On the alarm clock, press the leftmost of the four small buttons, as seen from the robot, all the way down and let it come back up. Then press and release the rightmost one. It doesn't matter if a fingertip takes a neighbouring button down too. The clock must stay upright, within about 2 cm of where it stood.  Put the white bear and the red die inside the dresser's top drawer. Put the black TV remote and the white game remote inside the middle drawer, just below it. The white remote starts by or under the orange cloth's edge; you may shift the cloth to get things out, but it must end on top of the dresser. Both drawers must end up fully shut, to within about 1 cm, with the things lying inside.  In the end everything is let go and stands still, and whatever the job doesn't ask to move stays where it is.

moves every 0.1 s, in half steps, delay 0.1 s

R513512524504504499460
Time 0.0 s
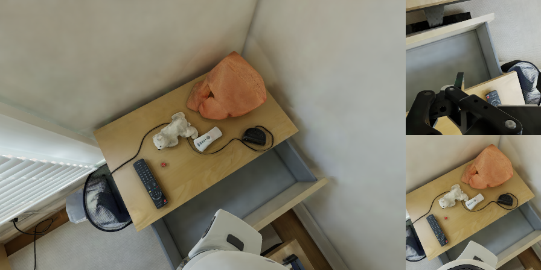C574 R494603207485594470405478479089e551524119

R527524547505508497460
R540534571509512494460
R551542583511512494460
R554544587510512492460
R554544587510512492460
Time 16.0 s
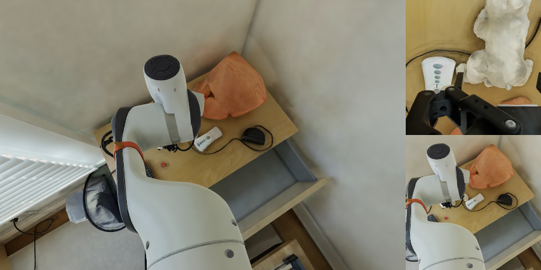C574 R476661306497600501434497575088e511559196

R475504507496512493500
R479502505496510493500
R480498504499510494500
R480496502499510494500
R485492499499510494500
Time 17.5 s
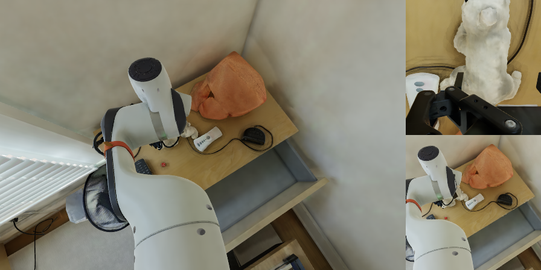C574 R468666309498600500438499579088e507567199

R503488495
R505494497
R505496497
R505498497
R503498497
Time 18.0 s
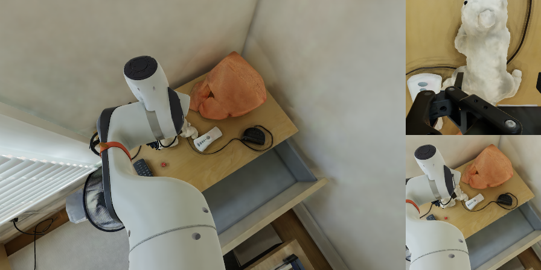C574 R468665309500600500440500580088e506567199

R501498496
R501498496
R501498496
R501498496
R501498496
R501500496
R501500496
R501500496
hold
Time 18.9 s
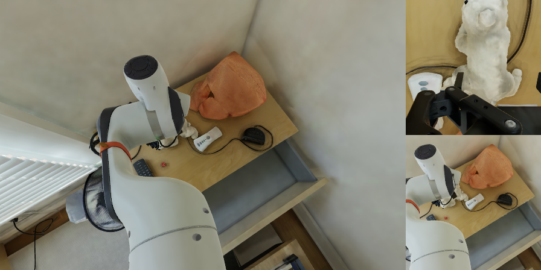C574 R468664309500600500440500580088e506567198

hold
hold
hold
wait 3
R507528494
R512548487500502500500
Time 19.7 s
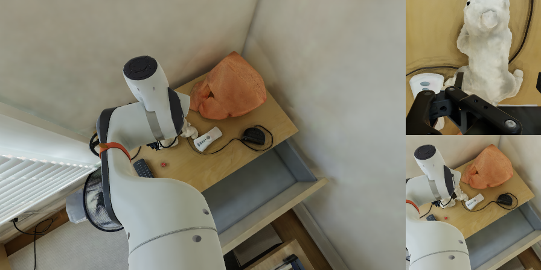C574 R468664308500600500440500580088e506566198

R514554487
R508556492
R502550500
R497544507
R496540511
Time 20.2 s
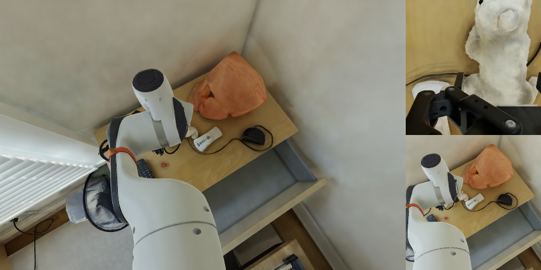C574 R470673305501600499441502581088e506566198

R497538513
R497534515
R495534515
R496532517
R496532517
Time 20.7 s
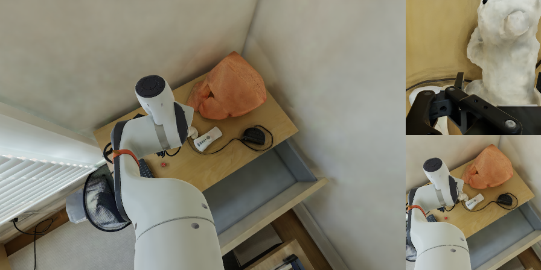C574 R471677304501600499441502580088e505568199

R496532517
R496526517
R494520518
R494516518
R494512518
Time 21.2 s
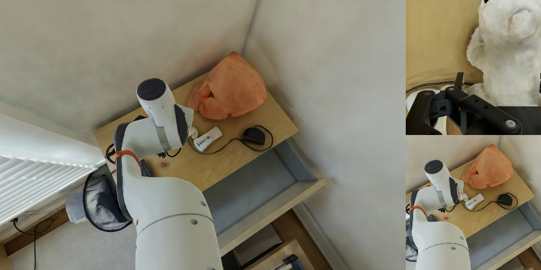C574 R471680304501600499441502580088e505569199

R494512518
R494512518
R495512515
R495510513
R496506511
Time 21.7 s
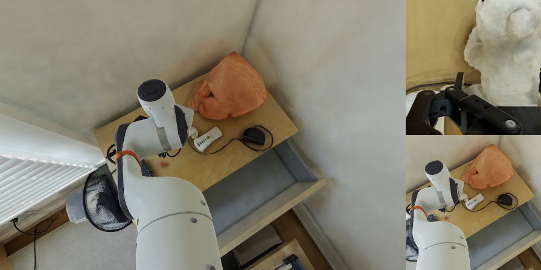C574 R470681305501600500441501581088e505570199

R498502509
R499498506
R500496502
hold
hold
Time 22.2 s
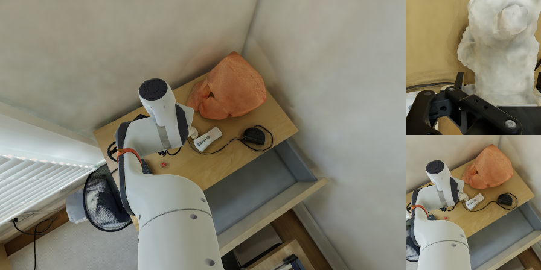C574 R470681307500600500441499581088e505571200

R501500496
R501500496
R501500496
R501500496
R501500496
R501500496
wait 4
R500498498500500500460
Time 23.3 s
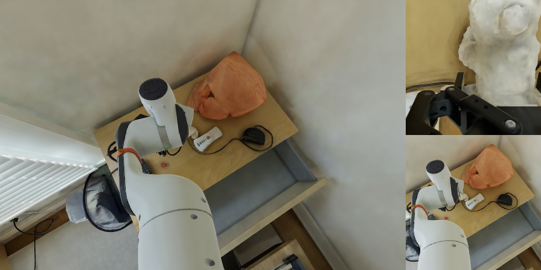C574 R470682306500600500441500580088e505571200

R500498500500500500460
R500498500500500500460
R500500500500500500460
R500500500500500500460
R500500500500500500460
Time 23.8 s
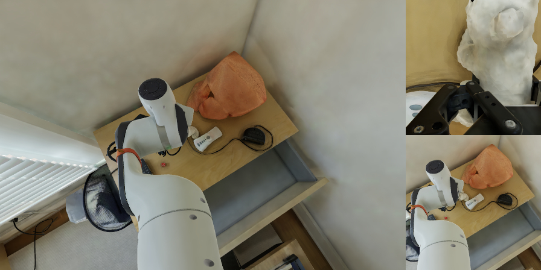C574 R470681306500600500441500580054e505571200

R502500498500500500460
R502500498500500500460
R502500498500500500460
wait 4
R505462493
R507422486
R516408462500502500490
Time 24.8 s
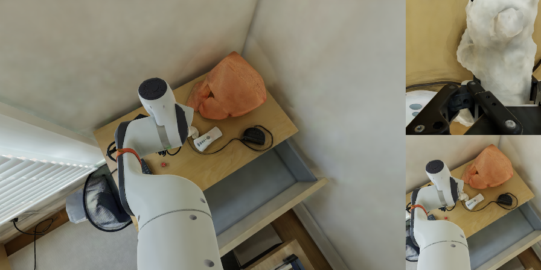C574 R470680307500600500441500580053e505570199

R525406435
R532418413
R539444395
R541466389
R543480388
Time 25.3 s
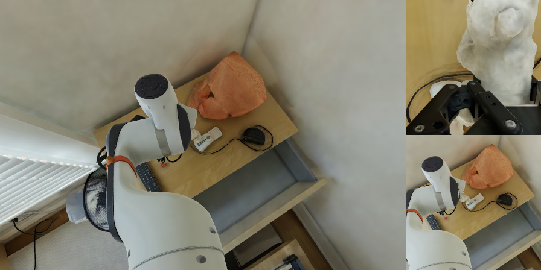C574 R473667297499600499442500581053e507557192

R546486390503500497490
R546486390
R545482394
R543478395
R541476397
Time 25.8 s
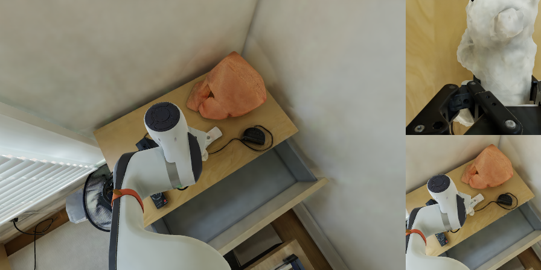C574 R480668279500600497442502582053e511544181

R540476399506502499490
R540476399506502499490
R538474402506504499490
R538474404508504498490
R537474406508504500490
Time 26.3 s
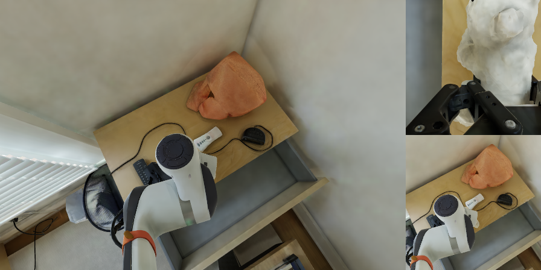C574 R488667261500600496442503581053e518534170

R535474406508504500490
R535474406508504500490
R533474409508504500490
R533472409510504500490
R532472411510504500490
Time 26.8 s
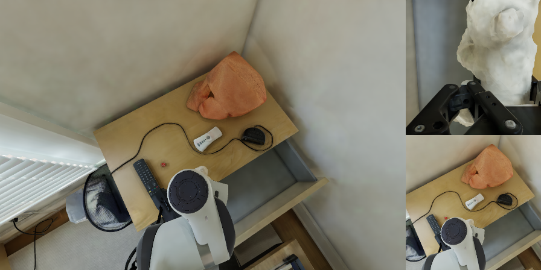C574 R495666243501600495442504582053e527527159

R530482412511504502490
R526490414511504502490
R525500417511504502490
R515520429509504502490
R508540443509506502490
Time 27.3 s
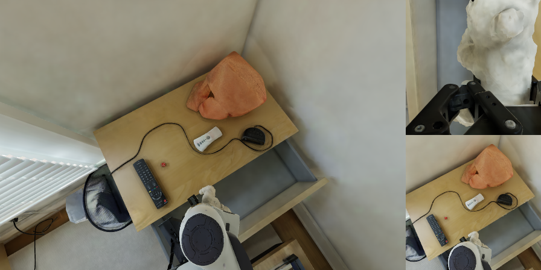C574 R501668224501600496443504582053e537524149

R500554455511506502490
R493568475510506500490
R483580489508506500490
R478590503506508501490
R473598510506506499490
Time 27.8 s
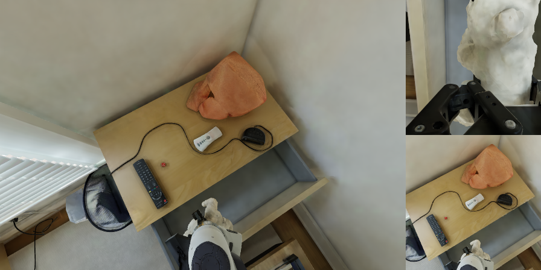C574 R502679214500600497445502584053e534524151

R475602516505502497490
R475604518
R474606522506500499490
R473606526
R475608526504502501490
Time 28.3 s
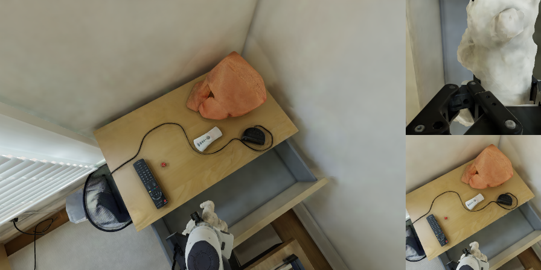C574 R500697210501600499448501585053e518532165

R473610526
R471610525
R470612523503502503490
R470612521
R470606521
